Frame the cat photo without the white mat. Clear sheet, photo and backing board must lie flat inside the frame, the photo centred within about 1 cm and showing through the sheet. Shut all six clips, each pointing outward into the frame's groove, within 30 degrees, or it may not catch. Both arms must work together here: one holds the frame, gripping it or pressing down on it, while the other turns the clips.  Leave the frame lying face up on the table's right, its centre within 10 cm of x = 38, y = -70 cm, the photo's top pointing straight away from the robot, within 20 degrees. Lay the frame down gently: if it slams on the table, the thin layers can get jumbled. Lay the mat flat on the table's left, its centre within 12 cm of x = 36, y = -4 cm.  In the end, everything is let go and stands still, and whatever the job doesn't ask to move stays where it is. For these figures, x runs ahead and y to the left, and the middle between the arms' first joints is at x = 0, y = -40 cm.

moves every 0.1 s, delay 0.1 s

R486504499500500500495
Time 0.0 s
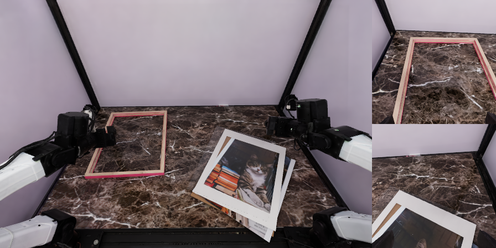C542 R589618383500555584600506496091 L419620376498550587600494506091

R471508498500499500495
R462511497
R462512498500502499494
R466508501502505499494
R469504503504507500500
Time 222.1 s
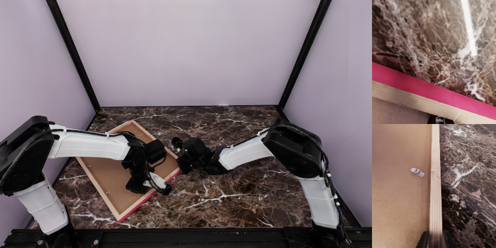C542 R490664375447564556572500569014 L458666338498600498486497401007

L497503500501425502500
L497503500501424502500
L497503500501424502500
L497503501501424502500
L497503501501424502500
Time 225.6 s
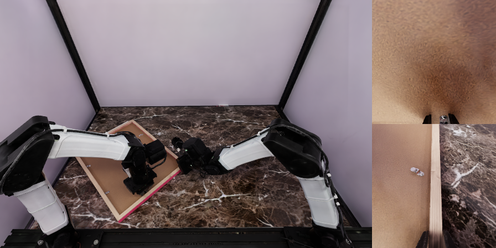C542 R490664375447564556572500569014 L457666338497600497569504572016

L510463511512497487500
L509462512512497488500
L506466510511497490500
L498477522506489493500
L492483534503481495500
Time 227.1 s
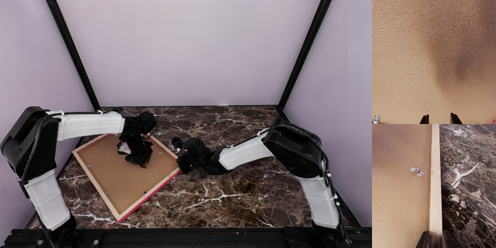C542 R490664375447564556572500569014 L457657368509599505532493595020

L515486543501486500500
L520486539501488501500
L522486536501489501500
L521486531500489502500
L519486525500491502500
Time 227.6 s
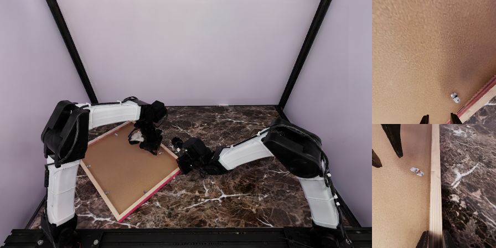C542 R490664375447564556572500569014 L467658384509599505521494598020

L515486519500492502500
L506486512501493503500
L498490506500494503500
L493494503500495504500
L492497503500495504500
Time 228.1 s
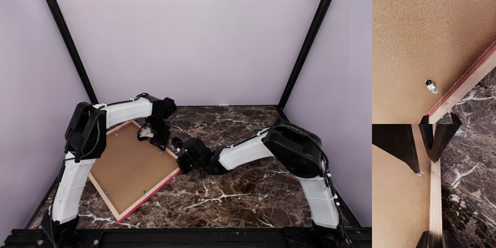C542 R490664375447564556572500569014 L473659387508600502518497598020

L493497505501496503500
L494496506501496503500
L494494506502496503500
L494494506502496503500
L494494506502496502500
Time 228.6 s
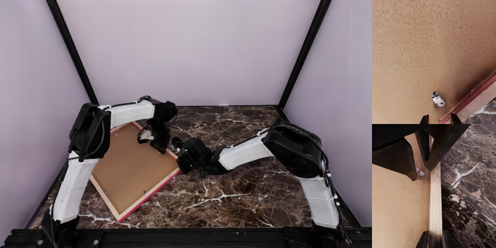C542 R490664375447564556572500569014 L472664386505600498517501599020

L494491506503496502500
L495489507503497502500
L495489507503497502500
L495489507503497502500
L495488508504497501500
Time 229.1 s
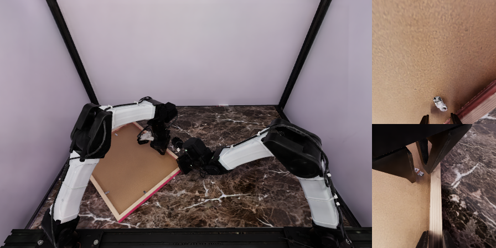C542 R490664375447564556572500569014 L472664386504600497517502598020

L495488508504497501500
L496487508504497501500
L497488507504497500500
L497490506503498500500
L496493502
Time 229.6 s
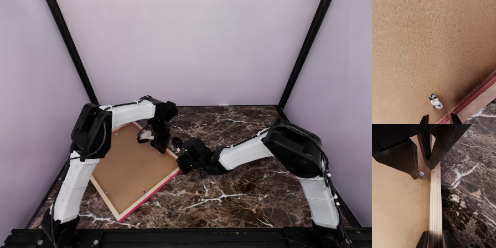C542 R490664375447564556572500569014 L472663387503600499515500599020

L497493501
L499493500
L500493500
L500494500
L500497500
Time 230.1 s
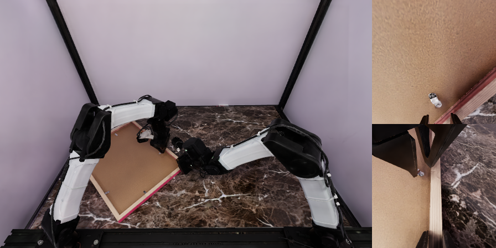C542 R490664375447564556572500569014 L471662387503600500515499599020

hold
L499502500
L499502500
L499502500
L499502500
L499502500
L499502500
L499502500
L500502500
L500502499
L500502499
L500502499
L499507498498500501500
L498511498
L497514498497499502500
L497514498497499502500
L497517497497500503500
L497520497496500503500
L497522496495500504500
L496525495495500504500
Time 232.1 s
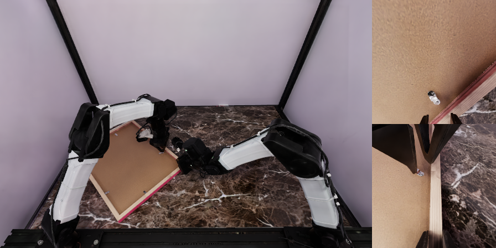C542 R490664375447564556572500569014 L471662387503600500515500599020

L497522496495500503500
L497517497496500502500
L498514497497500502500
L498514498497500502500
L498514497497500502500
L498514497497500502500
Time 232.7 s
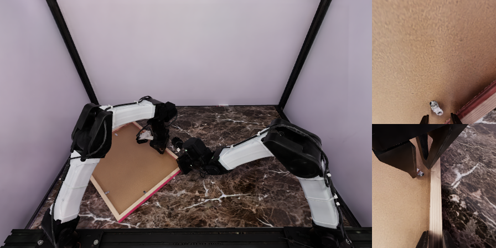C542 R490664375447564556572500569014 L470664387501600498514502599020

L498512498
L499508499
L500505500
L500505500
L500505500
L500505500
L500505500
L500505500
L500505500
L500505500
L500505500
L500505500
L503505500
L505505499
L505505499
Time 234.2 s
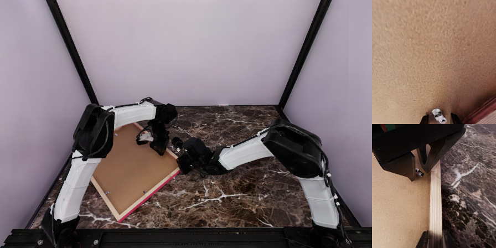C542 R490664375447564556572500569014 L470666386500600496514504599020

L505505499
L504505500500500500487
L504505500500500500487
L504505498499500500492
L503505497
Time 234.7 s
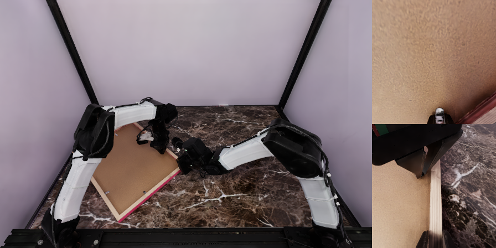C542 R490664375447564556572500569014 L470666387500600497514503599007

L503505498
L502505498
L502506499499507500500
L501506499499515500500
L502506499500531499500
